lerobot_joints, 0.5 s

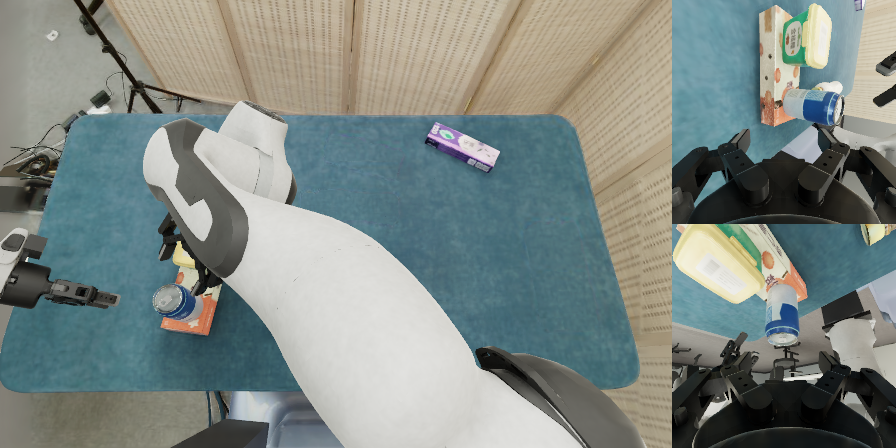R joints 40 32 -2 -93 51 102 10, 387 278 208, -60 48 -64, -63 -77 2, 85. L joints 17 18 29 -128 -36 96 26, 337 434 130, -6 -76 -64, -1 -64 77, 85. Camera 263 -1 839, 36 2 -93, 8 -100 1
{"right_j1.pos": 40.3, "right_j2.pos": 32.3, "right_j3.pos": -2.4, "right_j4.pos": -93.0, "right_j5.pos": 51.4, "right_j6.pos": 102.1, "right_j7.pos": 10.4, "right_grip.pos": 100, "left_j1.pos": 17.4, "left_j2.pos": 18.3, "left_j3.pos": 29.5, "left_j4.pos": -128.0, "left_j5.pos": -36.0, "left_j6.pos": 96.2, "left_j7.pos": 26.0, "left_grip.pos": 100}

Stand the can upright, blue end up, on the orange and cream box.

{"right_j1.pos": 40.5, "right_j2.pos": 33.1, "right_j3.pos": -2.8, "right_j4.pos": -91.7, "right_j5.pos": 51.2, "right_j6.pos": 101.6, "right_j7.pos": 10.9, "right_grip.pos": 100, "left_j1.pos": 17.4, "left_j2.pos": 18.3, "left_j3.pos": 29.5, "left_j4.pos": -128.0, "left_j5.pos": -36.0, "left_j6.pos": 96.2, "left_j7.pos": 26.0, "left_grip.pos": 100}
